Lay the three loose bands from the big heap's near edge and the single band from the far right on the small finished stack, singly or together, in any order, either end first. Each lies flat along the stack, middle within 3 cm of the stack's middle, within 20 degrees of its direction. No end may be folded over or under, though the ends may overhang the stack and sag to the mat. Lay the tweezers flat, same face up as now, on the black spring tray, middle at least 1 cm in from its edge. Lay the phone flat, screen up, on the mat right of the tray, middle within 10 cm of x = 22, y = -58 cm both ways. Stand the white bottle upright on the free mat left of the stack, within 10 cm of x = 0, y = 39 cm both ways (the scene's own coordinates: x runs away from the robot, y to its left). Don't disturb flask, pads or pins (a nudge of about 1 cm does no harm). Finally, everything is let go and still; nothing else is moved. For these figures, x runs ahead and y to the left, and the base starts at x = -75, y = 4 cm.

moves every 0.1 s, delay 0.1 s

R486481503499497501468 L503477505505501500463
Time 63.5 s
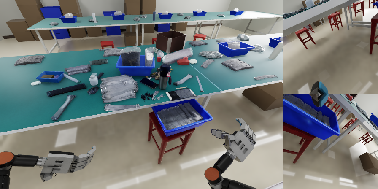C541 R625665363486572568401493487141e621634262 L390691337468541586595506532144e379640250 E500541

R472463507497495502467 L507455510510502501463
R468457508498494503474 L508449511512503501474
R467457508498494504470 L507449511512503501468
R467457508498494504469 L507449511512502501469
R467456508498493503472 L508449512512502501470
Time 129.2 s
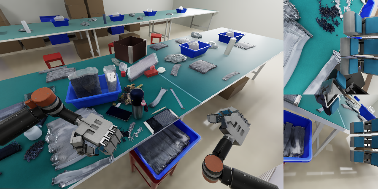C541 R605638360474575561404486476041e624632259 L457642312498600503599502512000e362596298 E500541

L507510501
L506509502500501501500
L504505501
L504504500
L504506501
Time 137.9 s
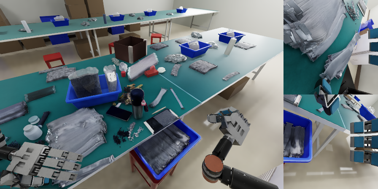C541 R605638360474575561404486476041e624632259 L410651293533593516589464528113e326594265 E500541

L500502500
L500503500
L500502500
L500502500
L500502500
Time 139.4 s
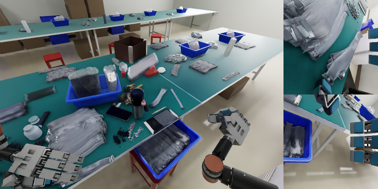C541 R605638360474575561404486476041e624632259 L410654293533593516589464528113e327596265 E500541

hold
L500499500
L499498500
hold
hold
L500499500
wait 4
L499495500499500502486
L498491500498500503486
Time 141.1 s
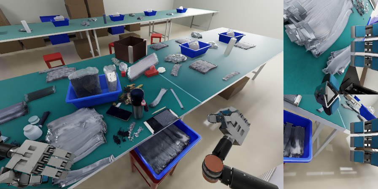C541 R605638360474575561404486476041e624632259 L408651292518598510593480530040e323588265 E500541

L499502500499500502482
L499504500499500503480
L499504500499500503507
L499503500499500503500
L499503500
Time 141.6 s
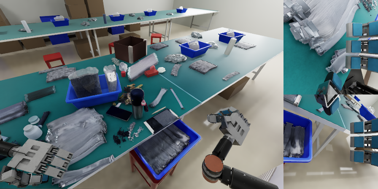C541 R605638360474575561404486476041e624632259 L407652292512599508594486530019e323587265 E500541

L499503500499500502500
L499503499499500503500
hold
L500501500499500501494
L500502500499500501494
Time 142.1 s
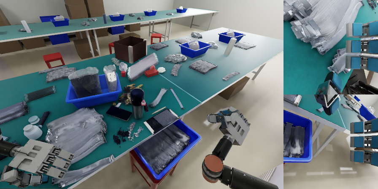C541 R605638360474575561404486476041e624632259 L406654292508599506595490530018e323586265 E500541

L500503500
L500502500500500501500
L500502500499500502500
L499502500
L499502500500500501500
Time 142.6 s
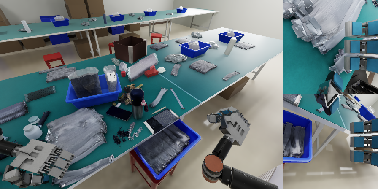C541 R605638360474575561404486476041e624632259 L406655292506600505595493531013e323587266 E500541

L500503500
L500502500500500502500
L500502500
hold
hold
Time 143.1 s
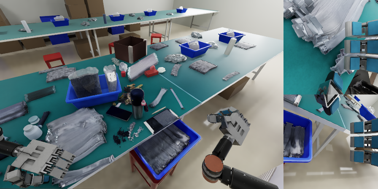C541 R605638360474575561404486476041e624632259 L406656292503600505595495531013e323587266 E500541

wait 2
L499500500
L499501501
L499502501
L500502500
L500502500
L500502500
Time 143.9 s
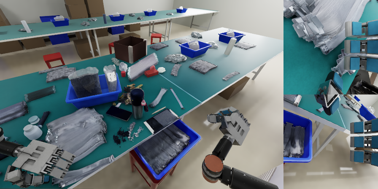C541 R605638360474575561404486476041e624632259 L406657292503600505595495531013e323587266 E500541

L500502500
L500502500
L500502500
L500502500
L500502501
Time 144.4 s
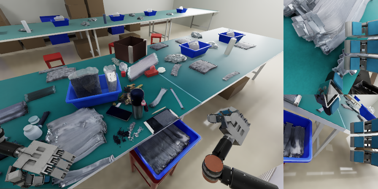C541 R605638360474575561404486476041e624632259 L406658292503600505595495531013e324588266 E500541

hold
L500501500
L500501500
L500501500
L500502500
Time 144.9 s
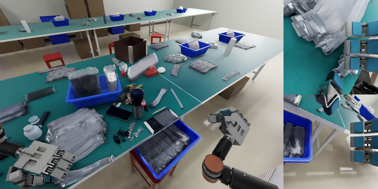C541 R605638360474575561404486476041e624632259 L406659292503600505595495531013e324588266 E500541

hold
L500501500
L500501500
L500502500
hold
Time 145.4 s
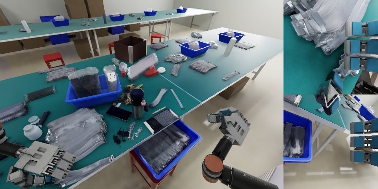C541 R605638360474575561404486476041e624632259 L406659292503600505595495531013e324589266 E500541

L500501500
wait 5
L500501500
L500502500
L500502500
L500502500500500500495
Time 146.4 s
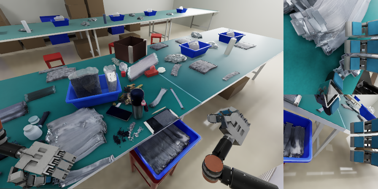C541 R605638360474575561404486476041e624632259 L406660292504600505595495531013e324589266 E500541

L500502500500500500495
L500502500500500500492
L500500500500500500494
hold
hold
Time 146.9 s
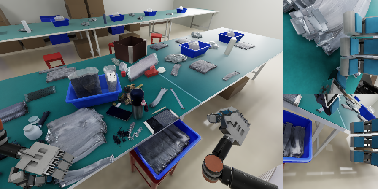C541 R605638360474575561404486476041e624632259 L406661292503600505595495531000e325590267 E500541

hold
L500497500
L500495500
L500492500
L501490500
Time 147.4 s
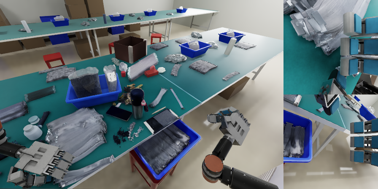C541 R605638360474575561404486476041e624632259 L406659292503600505595495531000e324589266 E500541

L502488501
L503487502
L501492501
L500498500
hold
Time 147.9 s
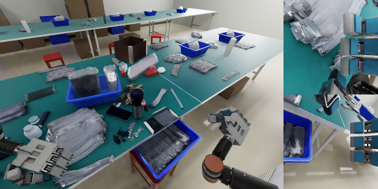C541 R605638360474575561404486476041e624632259 L407654293503600505595495531000e323586266 E500541

hold
L500501500500500501514
L499502500499500501514
L499502500499500501510
L499502500
L499502500500500502500
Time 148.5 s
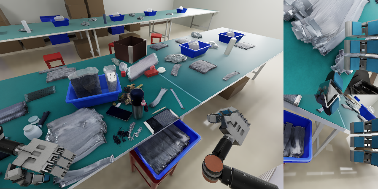C541 R605638360474575561404486476041e624632259 L407655293502600504595497531013e323586266 E500541

L499503500
L499502500499500502500
L499502499
L500502500500500501500
L499503500499500502500
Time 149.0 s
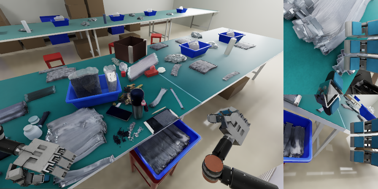C541 R605638360474575561404486476041e624632259 L406656292499600503595500531013e323586267 E500541

L499502500
L500502500
L500503500
L500503500
L500502500
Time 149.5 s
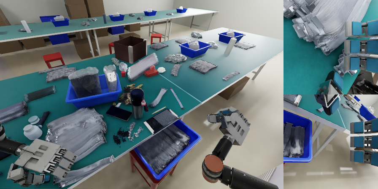C541 R605638360474575561404486476041e624632259 L406657292498600503595501531013e323586267 E500541

L500502500
hold
L500502500
L500503500
L500502500
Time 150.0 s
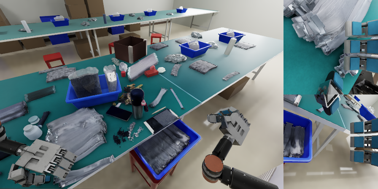C541 R605638360474575561404486476041e624632259 L406658292498600503595501531013e324587267 E500541

L500501500
L500502500
L500502500
L500501500e501497503
L500501500e501497503
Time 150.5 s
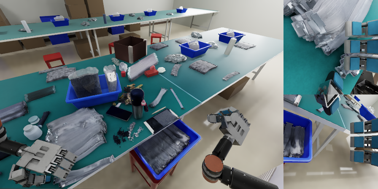C541 R605638360474575561404486476041e624632259 L406659292498600502595501531013e324587267 E500541

L500502500
L500502500
L500500500
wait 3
L500502500
L500502500
L500501500500500500487
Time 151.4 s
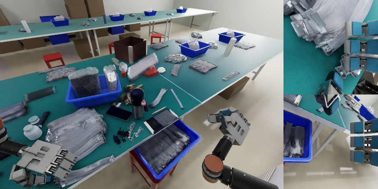C541 R605638360474575561404486476041e624632259 L406660292498600502595501531013e324587268 E500541

L500501500500500500487
hold
hold
hold
L500497500
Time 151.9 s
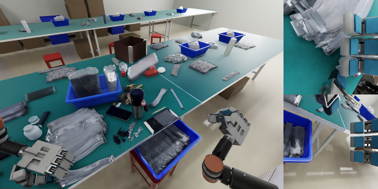C541 R605638360474575561404486476041e624632259 L406660292498600502595501531000e324587268 E500541

L500495500
L500492500
L501490500
L502489501
L503489502
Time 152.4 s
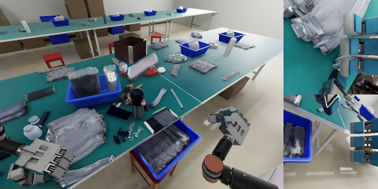C541 R605638360474575561404486476042e624632259 L406656292498600502595501531000e323585268 E500541

L502494501
L500498501
hold
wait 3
L502494501503500493528
L505487502505500487528
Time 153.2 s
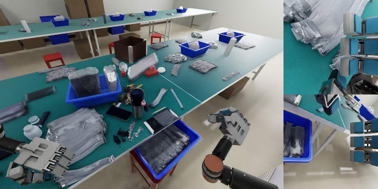C541 R605638360474575561404486476042e624632259 L407653293500600504595499531005e323584267 E500541

L504491501504500486540
L502495501505500486531
L501496500505500486540
L501497499505500486533
L501497499505500486540
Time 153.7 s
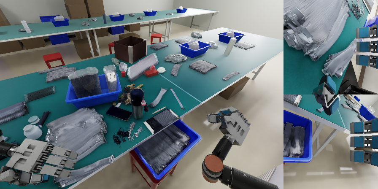C541 R605638360474575561404486476042e624632259 L409649294527595514591470528074e324589266 E500541

L500496499504500486532
L500498500502499492516
L500502500
L500503500
L500502500
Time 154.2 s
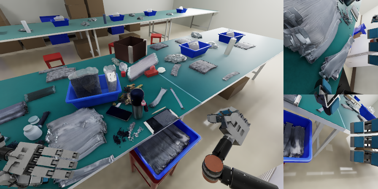C541 R605638360474575561404486476042e624632259 L409648294541589519585455527111e326595265 E500541

hold
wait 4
L500502500
L500503500
L500502500
L500502500
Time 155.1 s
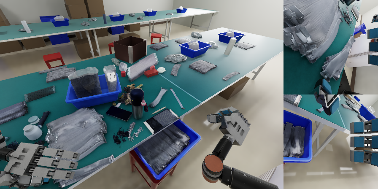C541 R605638360474575561404486476042e624632259 L409650294541589519585455527111e327596265 E500541

L500502500
L500502500
L500502500
L500502500
L500503500
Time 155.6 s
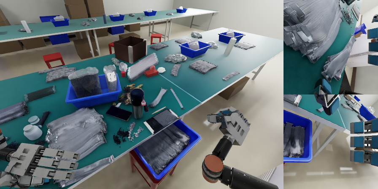C541 R605638360474575561404486476042e624632259 L409651294541589519585455527111e327596266 E500541

L500503500
L500502500
L500502500
L500502500
hold
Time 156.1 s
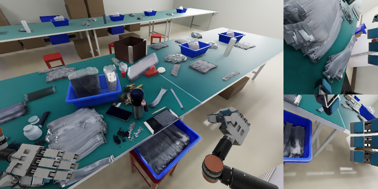C541 R605638360474575561404486476042e624632259 L409652294541589519585455527111e328597266 E500541

L501501500
L500501500
L500501500
L500502500
hold
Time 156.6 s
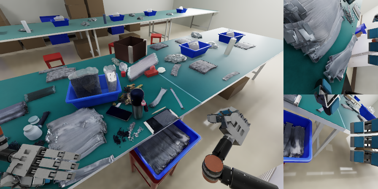C541 R605638360474575561404486476042e624632259 L409653294541589519585455527111e328598266 E500541

L500501500
L500502500
hold
hold
hold
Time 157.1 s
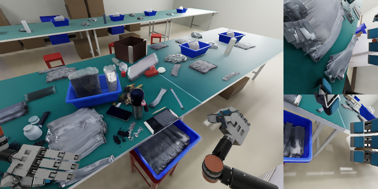C541 R605638360474575561404486476042e624632259 L409653294541589519585455527110e329598266 E500541

L499499500
L499498500
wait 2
L501499500
L502499501
L503500501
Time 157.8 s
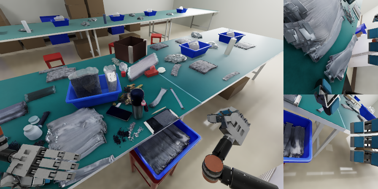C541 R605638360474575561404486476042e624632259 L409653294541589519585455527111e328598266 E500541

L503500501
L503500501
L503499501
L502497501
L502495501
